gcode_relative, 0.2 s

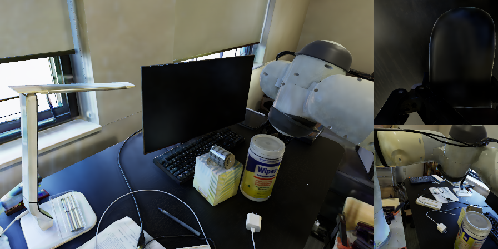R 450 -465 41, 20 20 -96, 85 -52 7, 71. Camera 235 516 616, 50 -72 -48, -80 -60 7

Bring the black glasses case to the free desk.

G91 G1 X0.7 Y0.1 Z-7.3 A0.1 B0.0 C0.1 S30.1
